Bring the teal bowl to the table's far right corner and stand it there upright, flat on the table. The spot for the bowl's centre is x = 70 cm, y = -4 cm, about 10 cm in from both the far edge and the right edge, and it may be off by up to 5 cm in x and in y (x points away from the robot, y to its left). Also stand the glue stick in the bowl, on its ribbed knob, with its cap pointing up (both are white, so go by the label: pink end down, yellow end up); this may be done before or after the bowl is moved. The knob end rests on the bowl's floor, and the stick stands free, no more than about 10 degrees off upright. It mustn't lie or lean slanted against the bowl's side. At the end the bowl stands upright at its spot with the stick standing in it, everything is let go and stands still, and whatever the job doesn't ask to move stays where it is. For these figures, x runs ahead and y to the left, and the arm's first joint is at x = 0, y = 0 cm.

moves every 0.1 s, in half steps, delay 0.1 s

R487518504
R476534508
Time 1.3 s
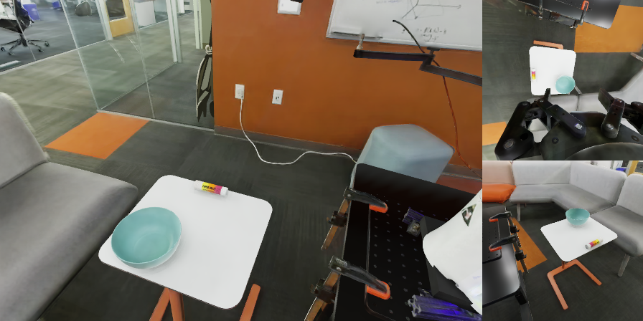C537 R524510355486598487475483405088e635438302

R447574516500504498500
R421608524
R400638526498506498500
R390652529497508495500
R388658530497508495493
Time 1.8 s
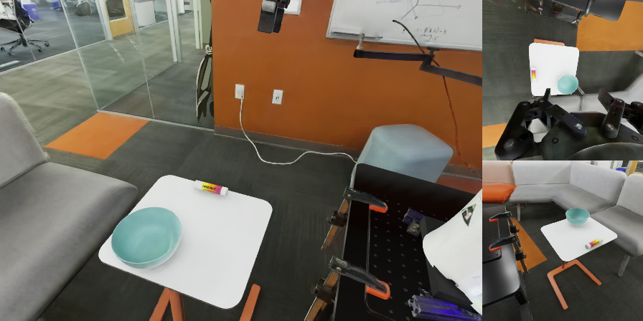C537 R513527358487598487472484405088e623436307

R387658534499508496493
R385652536499508496490
R382650537499506496500
R380650537498506498491
R380654537500506498495
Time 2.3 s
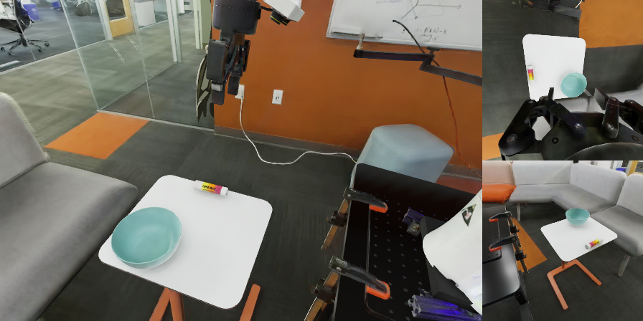C537 R494559363490599486466484407074e592439318

R383656536500506498492
R383660534500506498500
R385662532498504498492
R388664530498504498495
R392668529498504500493
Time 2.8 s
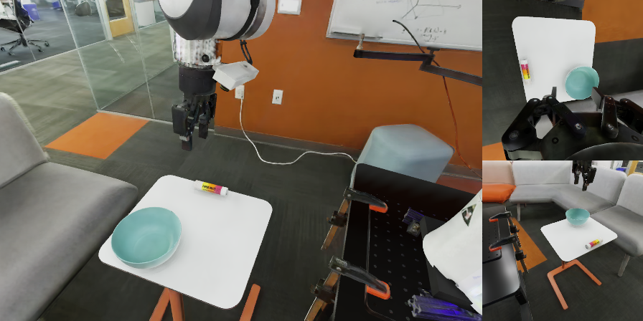C537 R480586366493599486463485409063e567451325

R396672528500506500500
R405672521500506502500
R414672516498508502500
R431642511498506502500
R446612509499506504500
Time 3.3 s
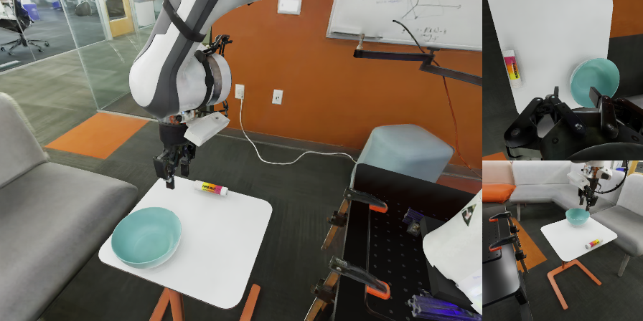C537 R468617367496599486461485409061e548471331

R458564511499506504500
R466526511499506506500
R472502510499506506500
R476492508499506506500
R481492505499506506500
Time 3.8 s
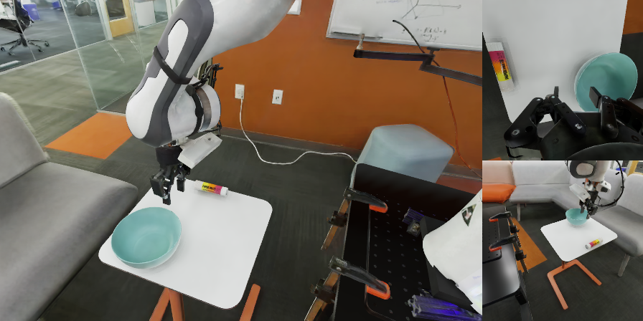C537 R465626368496599486461486409061e542481333

R485494504499506504500
R489496502
R494498501
hold
hold
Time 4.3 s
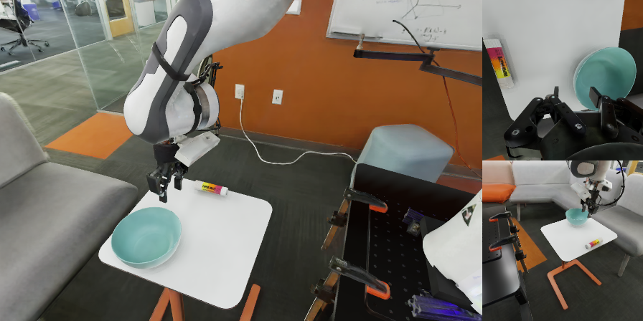C537 R463625368494599486458485410061e542481334

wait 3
R499510496
R495518491
R489544482
R484566475
R483578479
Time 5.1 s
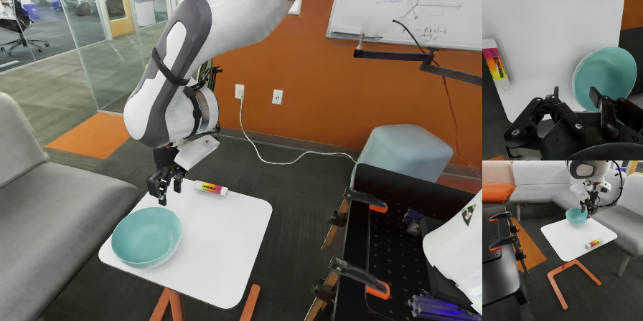C537 R462628366494599485458484411061e541484334

R485582483
R485566491502500500490
R486550498502498500490
R488528500502498500487
R488512502500498500495
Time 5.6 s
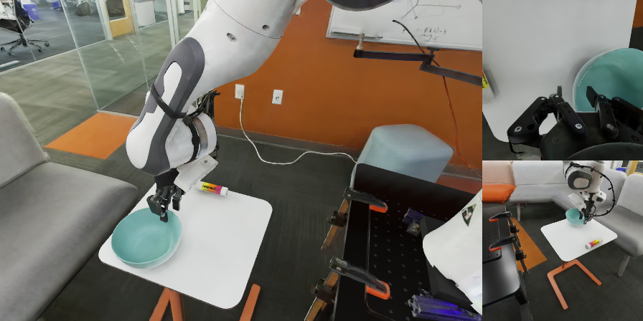C537 R461641363494599486458484411051e538492335

R490504500500498500460
R492502501500498500460
R496502499500500500460
R498502498500500500465
R498502498500498500476
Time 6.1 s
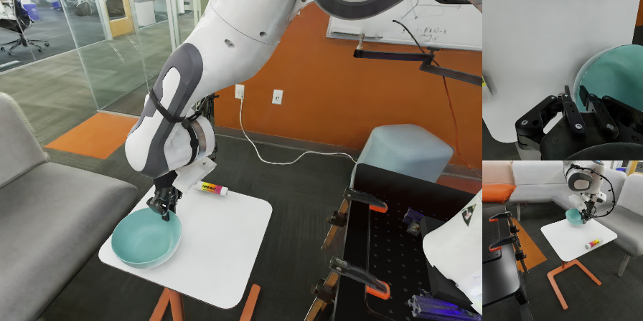C537 R460641364493599486458484411015e538494335

R498500500500498500486
hold
hold
hold
R500482500
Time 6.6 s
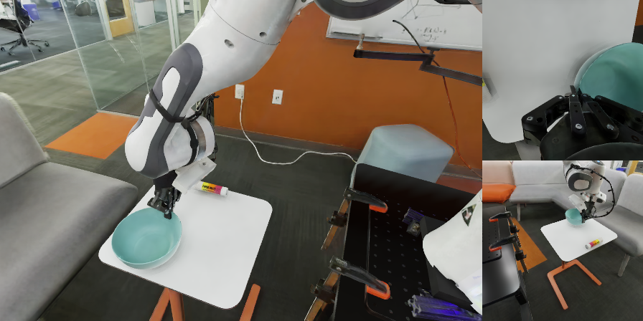C537 R460641364493599486458484411004e538493335

R500464500
R502430523
R507398546
R514404589
R525422622497498495497
R533450647497496493497
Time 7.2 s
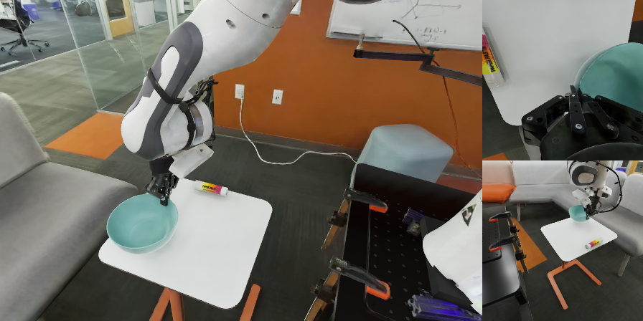C537 R457630374491599487457484411004e540491338

R533474659497496493497
R525502656499494494497
R516528651499494496497
R507560607499494496497
R503584569499494496497
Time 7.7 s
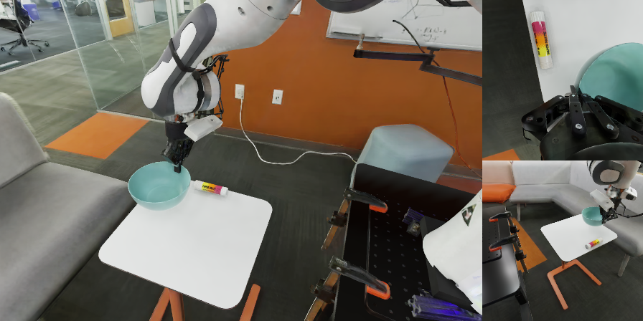C537 R463629402491599486457484411004e544496348

R497580532499494494497
R492564511501494496497
R491536505501494496497
R493512505501494496497
R497498506501496496497
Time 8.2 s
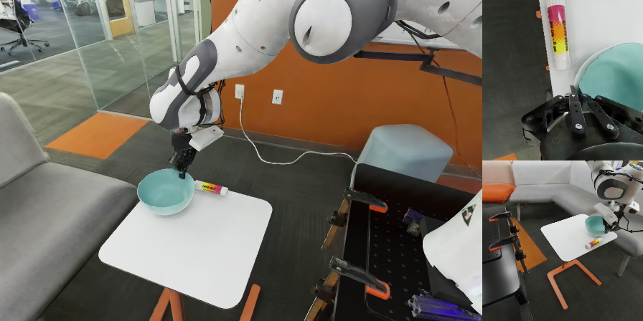C537 R462641406491599486457484411004e543509352

R502498502499496496497
R506500501499496496532
R506500499499496496532
R508500499499496494530
R508500499499496494519
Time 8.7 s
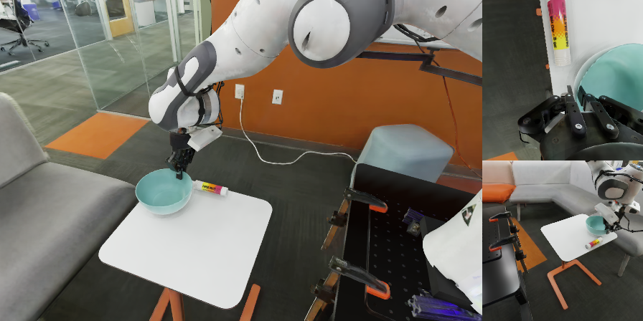C537 R461641406491599486458484411026e543510352

R508498499499496494509
R508498499499496494500
R508496501
R506498503
R506498503
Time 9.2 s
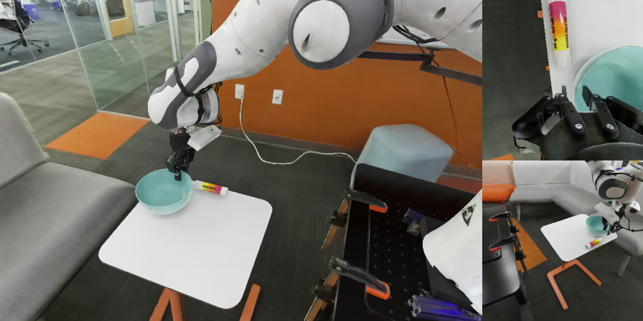C537 R462641406493599486459484410035e543510352

R504500503
R504500503
hold
hold
hold
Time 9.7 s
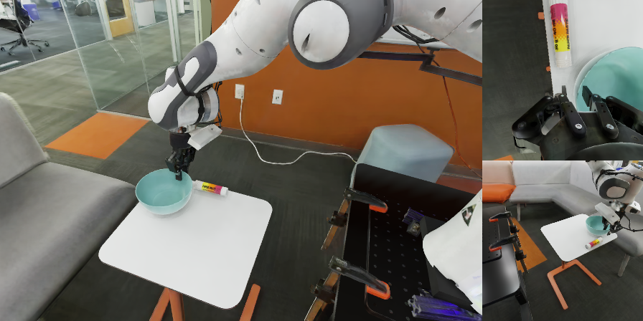C537 R462641406494599486459484410035e543510352

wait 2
R502484502
R503470505
R526438502504496501500
R549406496508492499500
R595410477514486498510
R633426457518482499510
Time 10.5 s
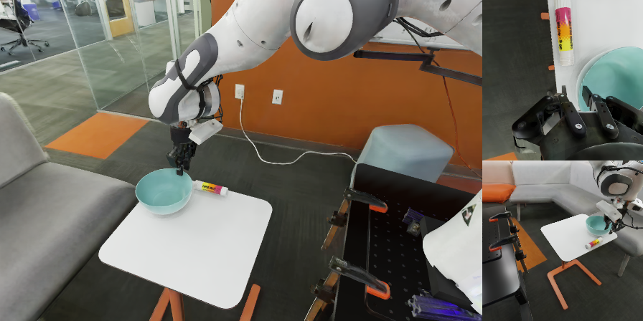C537 R465634409494599489460488409037e544504351

R656466438520480499516
R666500428520478499507
R634518437518482499506
R595524451514486500500
R554508466510488502500
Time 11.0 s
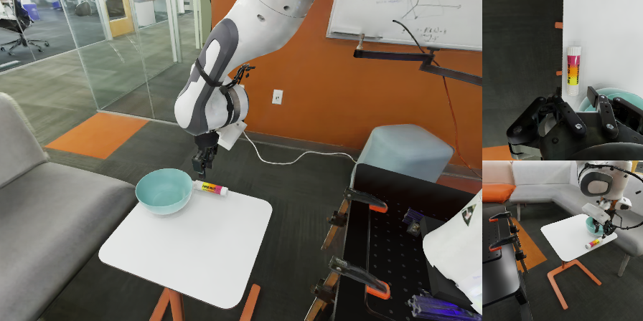C537 R486636403496600499467498406053e546488348

R528492478506492503500
R514482486506492503500
R510478489503494505500
R508478489503494505500
R510480489503494505500
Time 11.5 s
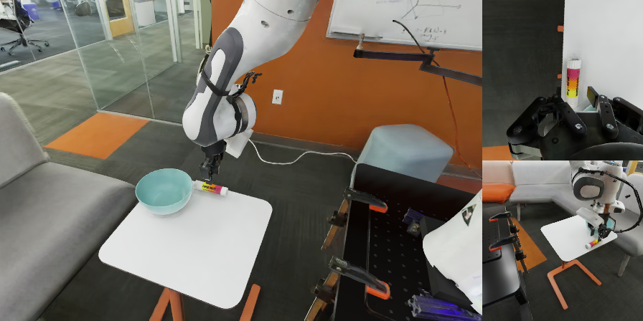C537 R488638402496600501469499405053e546486347

R512484486
R515492484
R512498486
R507504493
R502506498
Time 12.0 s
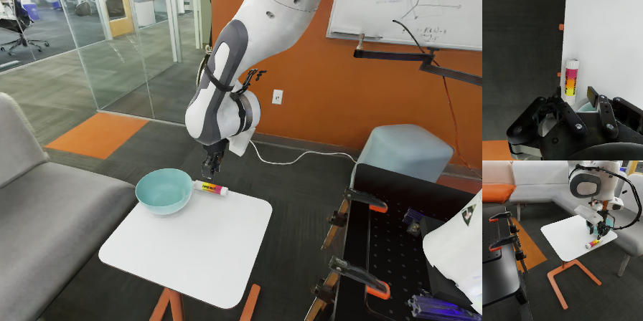C537 R490635400495600502472500404053e547483346

R500506502
R497504504
R495504503
R495504503
R495504503
R495504503
R495504503
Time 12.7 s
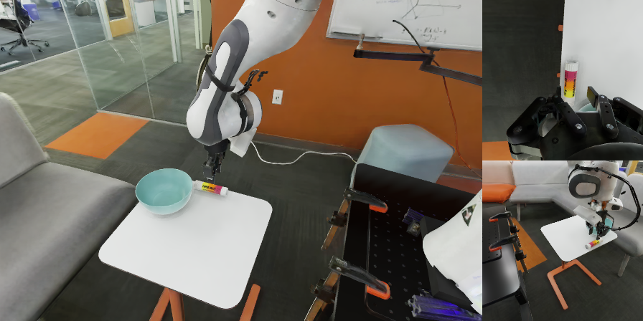C537 R490635400495600501471500404053e547484347

R495504503
R495504503
R495516503
R495530503
R497564504500502500500
R497592504
R497594506
R495584507
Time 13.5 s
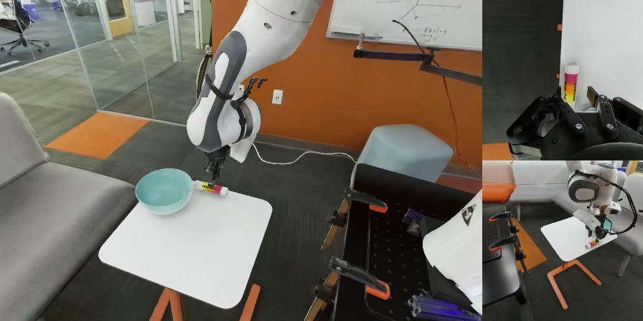C537 R490643399495600501470499404053e546488348

R493556507
R490530509
R491512507
R493504505
R495502503
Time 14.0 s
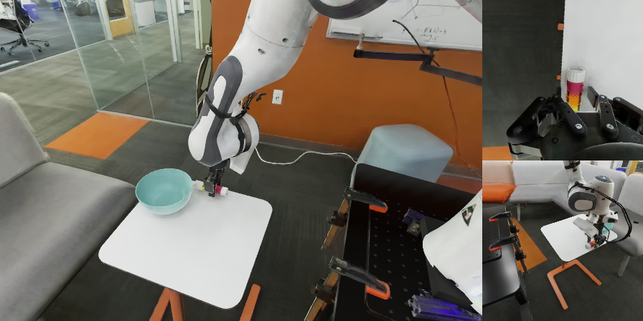C537 R490650400495600501470500405053e545496350

R498504502
R498504502
R500504500
R500504500
hold
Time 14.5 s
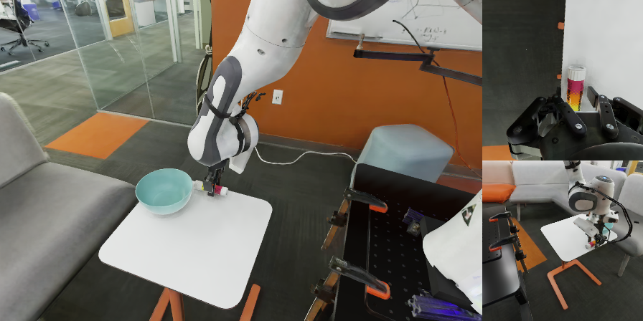C537 R490650400495600501470500404053e545496350

hold
hold
hold
hold
R502500498500502498460
R504500499500502498460
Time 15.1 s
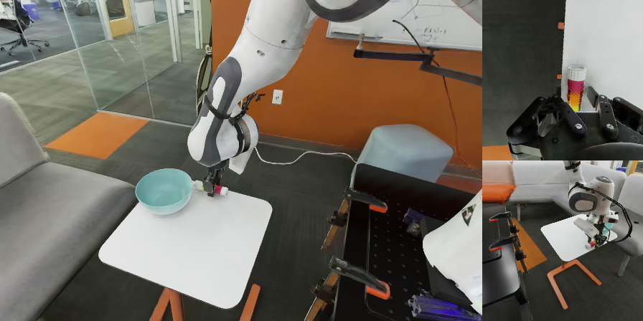C537 R489651400494600501470500404050e544496350

R504500499500502498460
R504500499500502498461
R507500497500500498471
R507500497500500498472
R509484493500500498472
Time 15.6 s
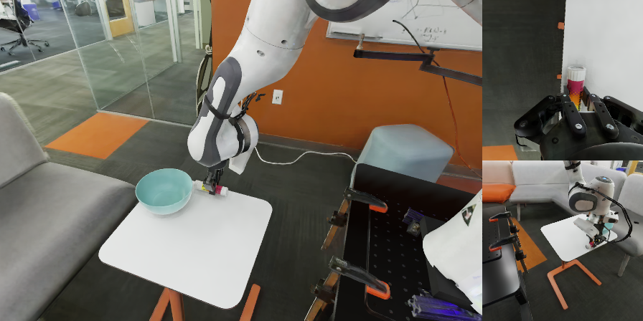C537 R489651400494600501470500405029e545495350

R511470492500498498490
R540462464500486498490
R569456438500474498490
R595458412500462500490
R612460395500456500490
R610472400500458500490
R602482411500460502490
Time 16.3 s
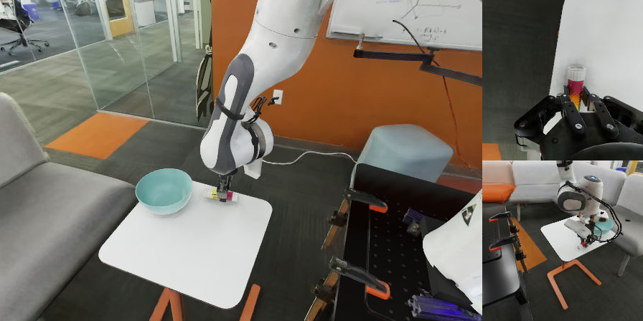C537 R503650388496600500488500401029e547489350

R571490439500470502490
R543496460502480502490
R524494478500488502490
R515494482500492502490
R515496484500494502490
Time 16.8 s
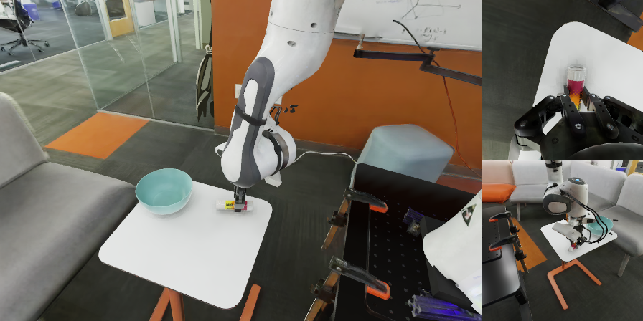C537 R510651382495600500498500400029e550486352

R515496484
R514498486498494500528
R514498486498494500528
R512498486498494500528
R510498487498494500520
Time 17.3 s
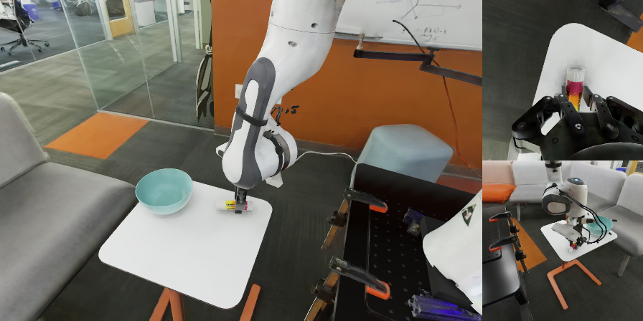C537 R511651381495600500498500400046e550486352

R506496491500494502510
R505494495
R502494498
R502492500
R500492502
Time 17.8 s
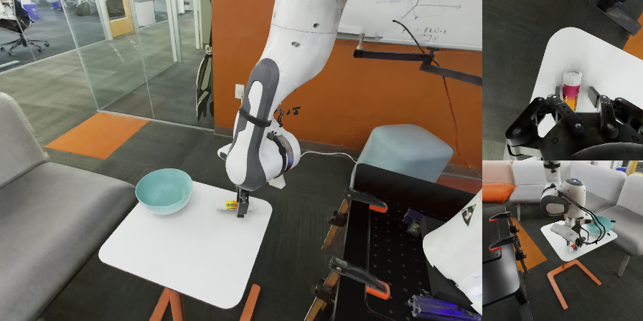C537 R512651380495600500501500400057e551486353

R498492500
R498492500
R498494500
R500496500
hold
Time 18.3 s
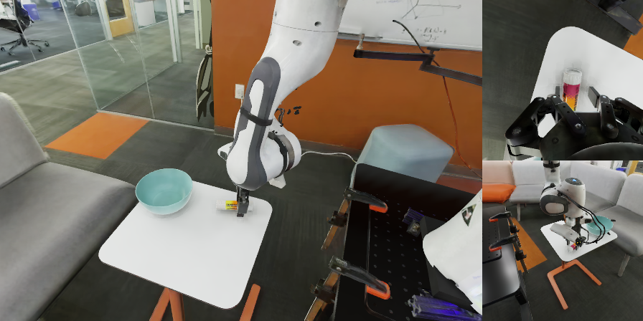C537 R511650380494600500501500400057e551485353

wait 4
R498498500499502494500
R496494501500502488500
R493488503499502469500
R487482504500504453500
R474478508501506441500
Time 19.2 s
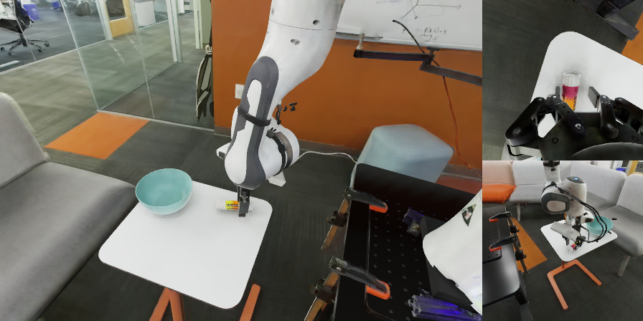C537 R514650380505600499502498400057e547485347

R464478510502506438500
R463492514505506434500
R468512523505504432500
R474534532505504432500
R478548535507504432500
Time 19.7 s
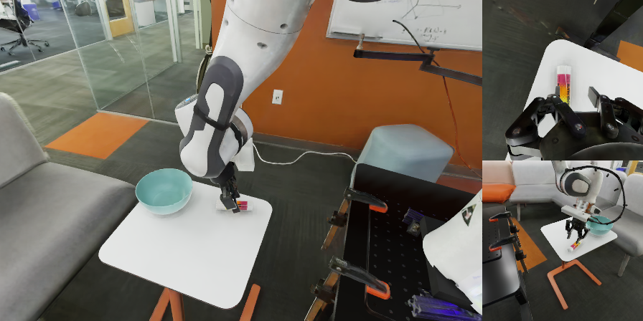C537 R509642378543590496499496400057e538491331

R478554533507502446500
R477556529508500461500
R478548521508500475500
R483534515507500485500
R486520512506500491500
